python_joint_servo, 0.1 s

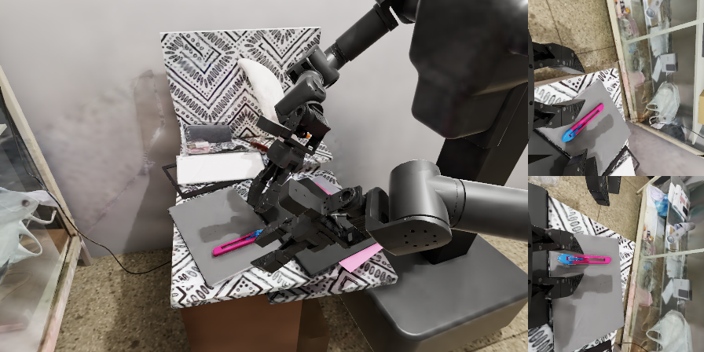R joints -45 -22 62 -92 -93 32 -62, 536 16 173, 59 15 -80, 17 -98 -6, 35. L joints -36 50 -40 -96 69 47 8, 580 184 185, 60 -37 -72, -42 -90 11, 50. Camera 715 617 708, -26 -77 -58, -95 32 0
right.servo_j([-0.790, -0.377, 1.078, -1.611, -1.615, 0.562, -1.082])
right.gripper.move(0.035)
left.servo_j([-0.630, 0.867, -0.702, -1.681, 1.198, 0.813, 0.148])
left.gripper.move(0.050)

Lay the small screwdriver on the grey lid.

right.servo_j([-0.786, -0.383, 1.073, -1.623, -1.620, 0.560, -1.088])
right.gripper.move(0.036)
left.servo_j([-0.633, 0.886, -0.691, -1.707, 1.204, 0.814, 0.145])
